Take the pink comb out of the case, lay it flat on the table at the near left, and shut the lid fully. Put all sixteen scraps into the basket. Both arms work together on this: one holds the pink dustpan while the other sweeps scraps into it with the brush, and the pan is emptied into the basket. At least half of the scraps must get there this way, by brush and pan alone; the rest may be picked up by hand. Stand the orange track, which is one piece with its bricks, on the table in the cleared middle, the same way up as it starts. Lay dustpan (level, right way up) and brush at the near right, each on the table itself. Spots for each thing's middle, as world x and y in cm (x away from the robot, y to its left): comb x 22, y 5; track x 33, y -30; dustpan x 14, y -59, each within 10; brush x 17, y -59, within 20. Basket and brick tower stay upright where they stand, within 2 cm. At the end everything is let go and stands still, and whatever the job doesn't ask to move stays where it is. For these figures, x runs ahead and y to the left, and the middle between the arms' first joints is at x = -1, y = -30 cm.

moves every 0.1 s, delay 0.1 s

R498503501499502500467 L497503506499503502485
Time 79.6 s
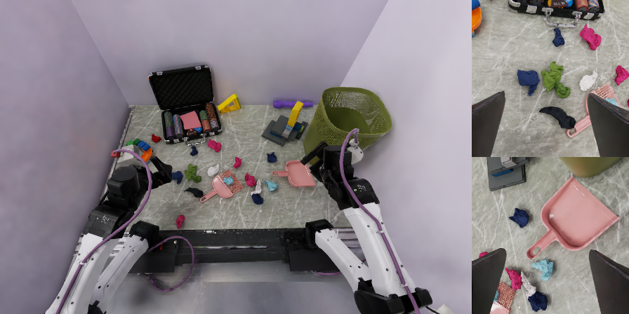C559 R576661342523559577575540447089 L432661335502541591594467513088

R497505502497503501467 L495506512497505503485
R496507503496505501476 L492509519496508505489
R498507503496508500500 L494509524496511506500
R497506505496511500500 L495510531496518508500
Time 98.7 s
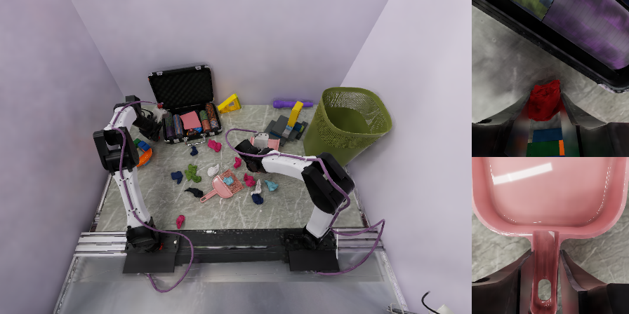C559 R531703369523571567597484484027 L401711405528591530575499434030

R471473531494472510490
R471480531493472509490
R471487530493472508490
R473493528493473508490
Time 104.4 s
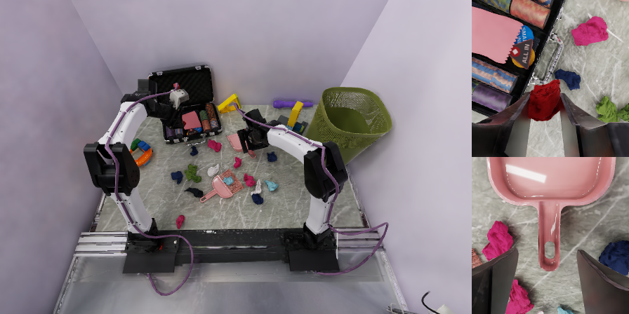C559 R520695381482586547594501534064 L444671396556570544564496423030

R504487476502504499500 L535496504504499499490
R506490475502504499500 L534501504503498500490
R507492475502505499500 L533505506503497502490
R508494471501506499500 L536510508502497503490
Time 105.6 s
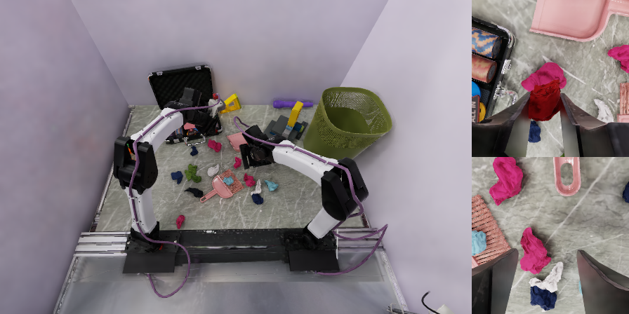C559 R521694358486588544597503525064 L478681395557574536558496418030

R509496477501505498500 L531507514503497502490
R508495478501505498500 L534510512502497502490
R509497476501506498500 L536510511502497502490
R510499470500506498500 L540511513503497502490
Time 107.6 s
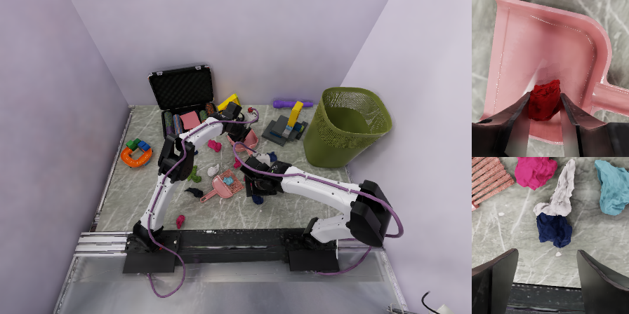C559 R525695327493592538599503511064 L511706401554578533555497416030

R510500491502502497500 L504504506503497500490
R510500494502502497500 L504503506503497500490
R510499497503502497500 L504503506503497500490
R509499499503501497500 L504503505502497500522
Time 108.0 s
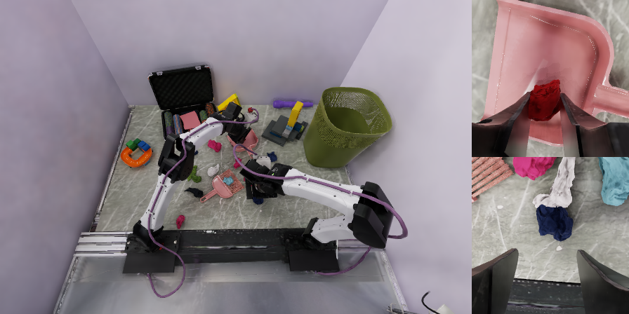C559 R525696325493592538599503509064 L511706402553578534555498417030

R509499499503501497500 L503503503502498500522
R509499499503500497500 L501502501501499500521
R509499499503500496500
R508499499502500497500
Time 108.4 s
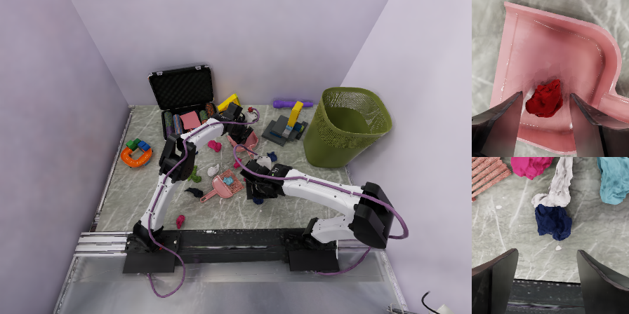C559 R526696325494592538600503509064 L512707404553577537557500418051

R505499500 L499502497
R503500501 L499501497
L499500498
hold
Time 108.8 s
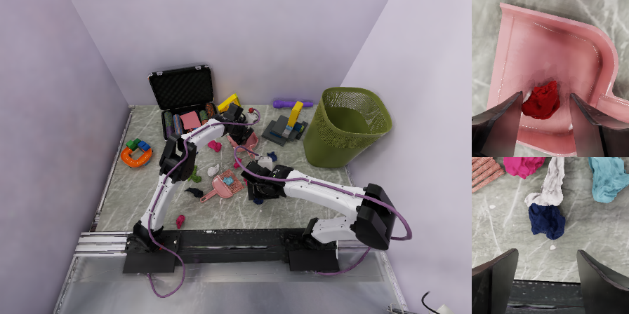C559 R528695325496592540600500509064 L512707403553577536557500418051

hold
hold
hold
hold
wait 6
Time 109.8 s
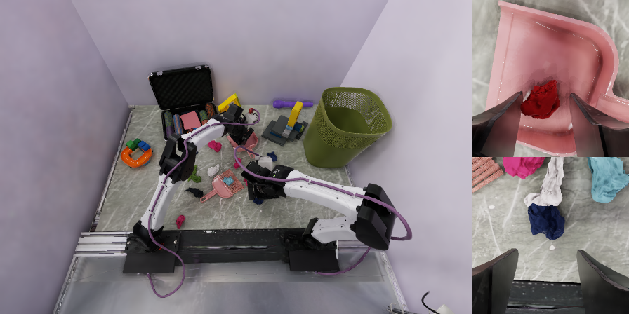C559 R528695325496592540600500509064 L512708403553577536557500418051

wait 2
L500498500
L500498501
hold
L500498501
L500498500
L500498501
L500498501
L500498501
L501498501
L500498501
L500498501
R499504500 L500491500
R499507500 L499485499
R498514501 L497470499
R497520502 L497454499
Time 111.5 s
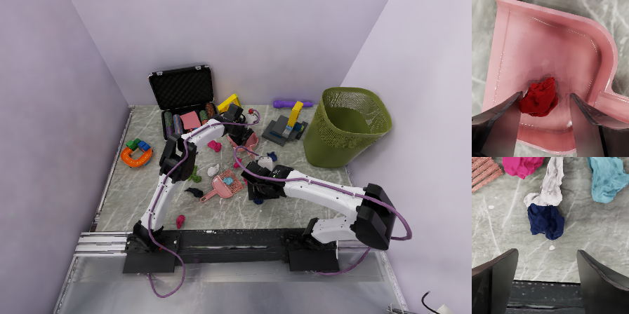C559 R528696324496592540600500509064 L511708402552578534557498418051

R497517502 L498454502503500498500
R495517503 L492446504505500499473
R494517504502499502500 L484448503505501502473
R494519504 L480452503505501504481
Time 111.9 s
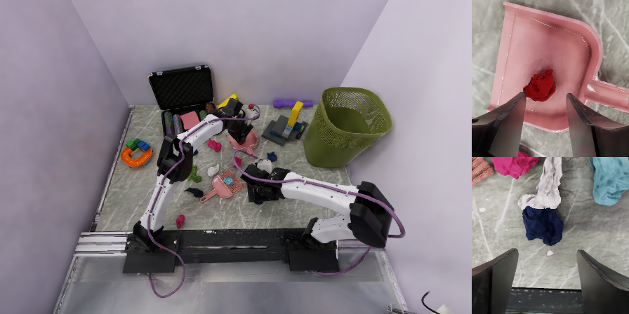C559 R528701324497592539600499509064 L510699401552578535557499418034

R495520503 L469464506507503508500
R495517504 L459477507509505512500
R494515504 L450488509510506515500
R495510504 L460496508508504513500
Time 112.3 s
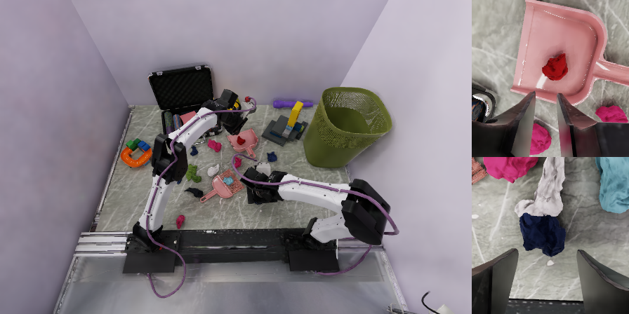C559 R528706324498592539600499509064 L503689402550579537555505416024

R496508504 L459501508508505514500
R496507503 L459502509509505515500
R497509502 L453501508510507517500
R498508501 L463496510510505513500
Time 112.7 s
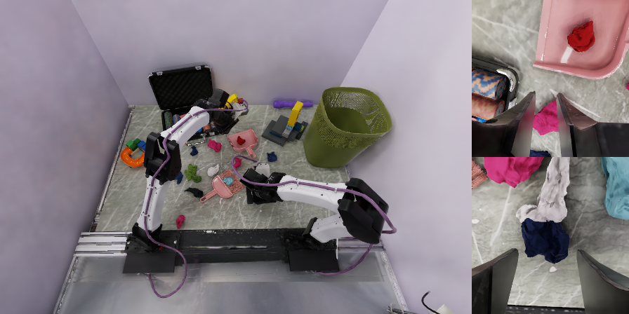C559 R527708325496592540600500509064 L491690403542582538549514414024

R499508502 L461492514512505513500
R498507502 L460492516513505514500
R498508502 L454495515513506516500
R498507501 L464495514511505513500
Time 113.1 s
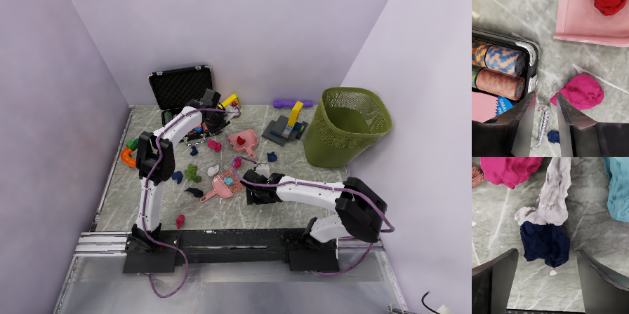C559 R527710325496592540600500509064 L480690404535584541543525413024

R499505501 L462494515512505513500
R499503501 L461494516513506514500
R499503501 L454495515513507516500
R499503501 L464493514512505513500
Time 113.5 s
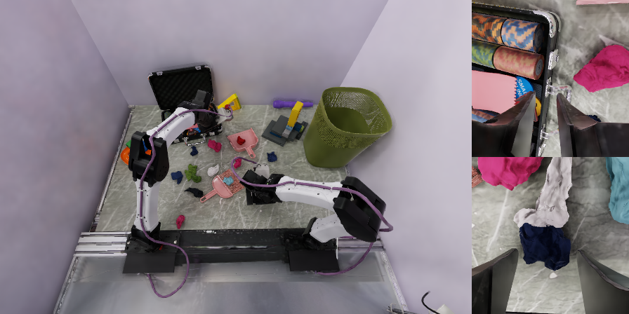C559 R527711325496592540600500509064 L468691406528585545535535413024

R499502501 L462492516512505513500
R499502501 L461492516513506514500
L455494515513507516500
L463494514511504514500
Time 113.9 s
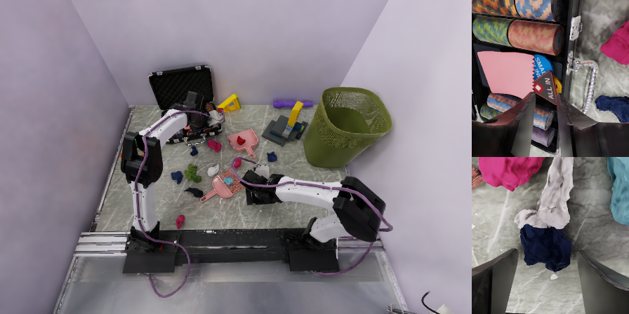C559 R527711325496592540600501509064 L457692408522584550526544414024

L466497517511504513500
L472501519510504512500
L473505517509504511500
L474505515508503510500
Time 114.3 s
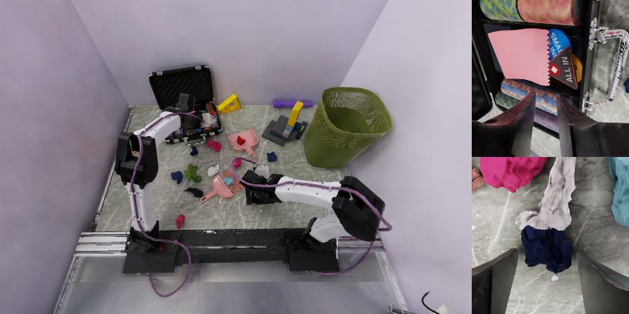C559 R527711325496591540600501509064 L448693411516582555518552417024

R501500500500500500460 L481507515507502508500
R501500500500500500460 L488509514505501506500
R501500500500500500460 L493511513504501504500
R501500500500501500469 L494515511502500504500
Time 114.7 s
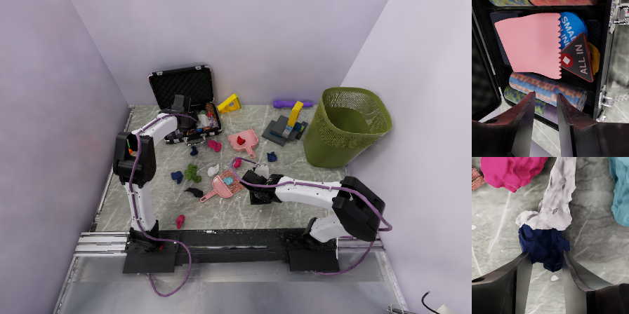C559 R527711325496591540600501509032 L443693414514580559514557419024

R501500500500501500469 L493519510501499504500
R501500500500500500469 L493524508499499504500
L493524508499499503500
L493523508499499503500
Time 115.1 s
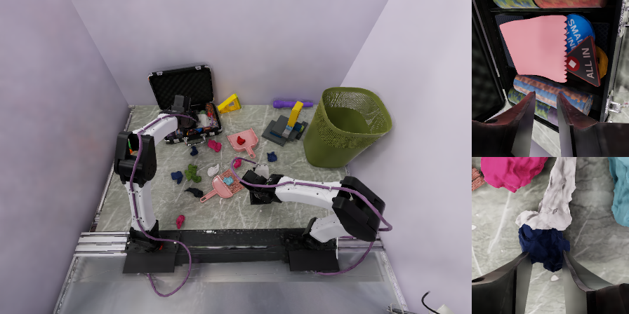C559 R527711325496591540600501509032 L443695416514579560513559420024

L493519508500499503500
L495516507500499503500
L496513506500500503500
L496513505500500503500
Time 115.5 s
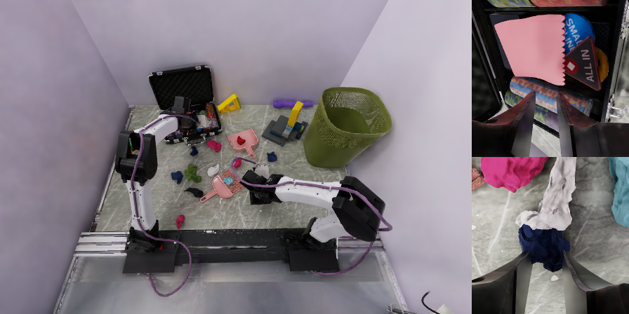C559 R527711325496591540600501509032 L442697417513579560513558420024

L496513505500499503500
L496513505
L496512503
L497507502
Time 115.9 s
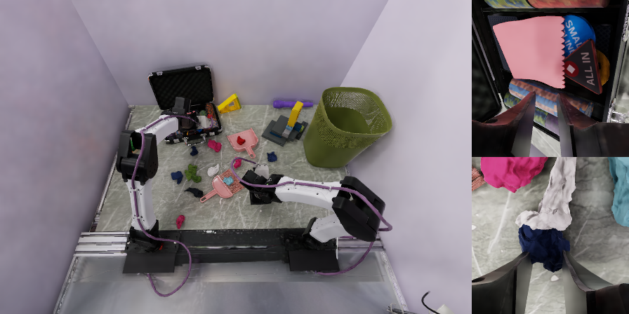C559 R527711325496591540600501509032 L442699417512579560513558420024

L498501502
L499497501
L500498501
hold
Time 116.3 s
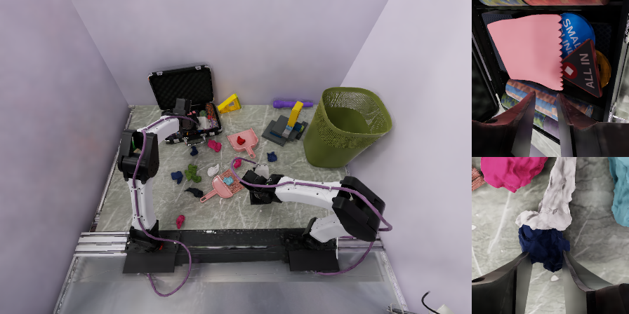C559 R527711325496591540600501509032 L441700418511579560512559420024

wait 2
R501493498 L499505499
R501486497 L498510499
R501471495 L497516499
R501457494 L496523497
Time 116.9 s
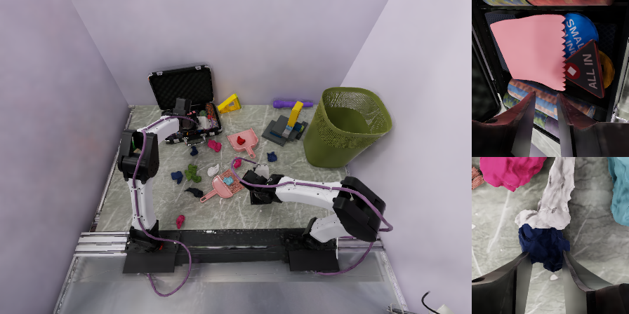C559 R528711325496592540600500510032 L441700419511579561513560421024

R498458496 L497523497
R500453500503501502490 L498520497
R508454499503502500490 L499515498
R513448499503503499490 L499513498
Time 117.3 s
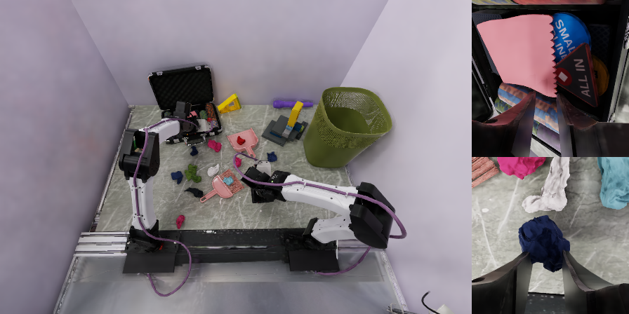C559 R528701324495591541599501511032 L440705419510579561513560421024

R509456501504503500490 L499512498
R515457505505503499490 L499512497
R523459506506504498490 L499511497
R528454509508504498490 L499509497
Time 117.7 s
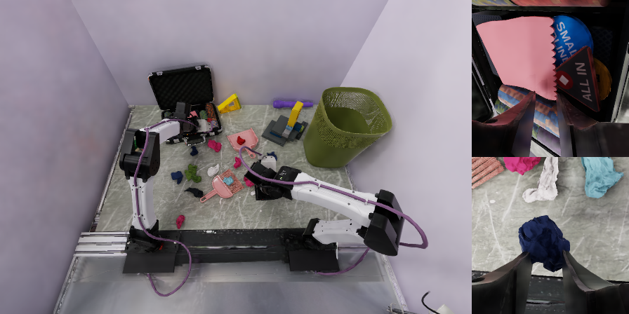C559 R530690323495590543599501510032 L440705419510578561513560421024

R523457510508503500490 L499509497
R524456511509503499490 L499508498
R525457510508502498490 L499507500
R529453511509503498490 L499507501
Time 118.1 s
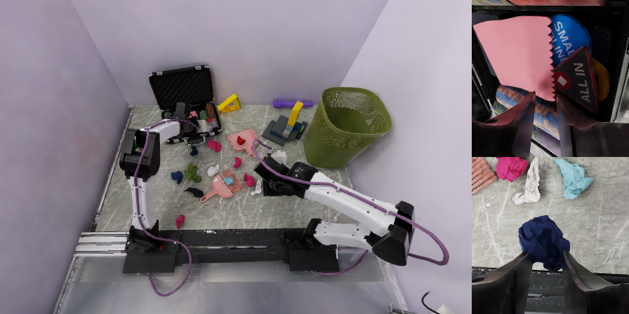C559 R536680325496587549600501508032 L440706419510579561513560421024

R524459510508502499490 L500505501
R525458509509502499490 L500501505501501499500
R526458509509502498490 L500498509503501499500
R529453510509502498490 L500498512504501498500
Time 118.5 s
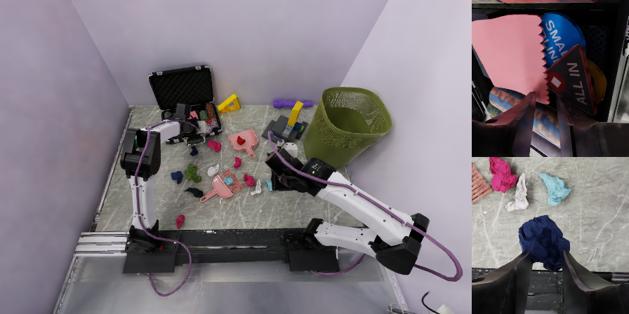C559 R543671328497584554600500506032 L439708419509579560512559420024

R524458509509502499490 L500498511503501498500
R525457508509502499490 L501497513503501498500
R526458507508502498490 L501495514503501498500
R530453509509502498490 L501495515504501498500
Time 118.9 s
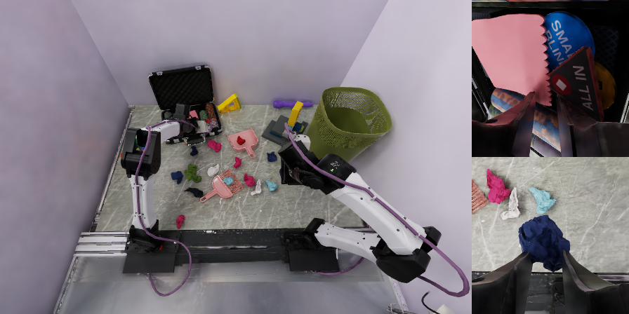C559 R550660331498580560600500503032 L438709422509578562513561421024

R524459507509502499490 L502496512503502498500
R524459505509501499490 L502495512503502498500
R524458505508500499490 L502495513503502498500
R528453508509501499490 L502495514503501498500
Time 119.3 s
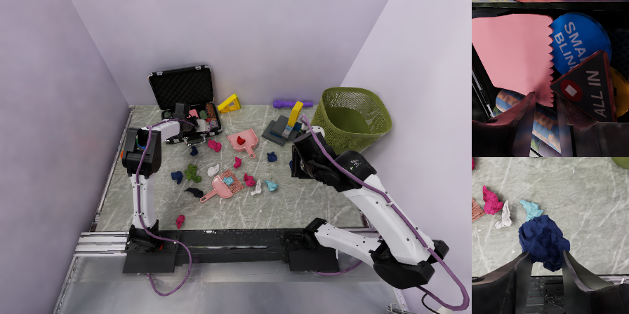C559 R556651333501576566600499501032 L438709424509577563512562422024

R521460506508500500490 L502494512503501498500
R519463506507498500490 L502494512503501498500
R519464508506498500490 L502494512502502498500
R524457512508499501490 L502494514502502498500
